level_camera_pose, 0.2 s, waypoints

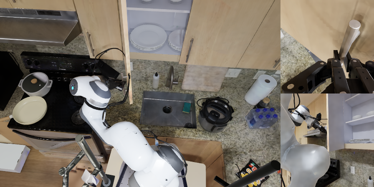R -99 878 702, 54 62 57, 73 -2 -68, 13. Camera 1637, 0 82 58, 100 0 0
R475720425554562557573498432013

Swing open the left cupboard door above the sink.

R474719426555562557572499431031
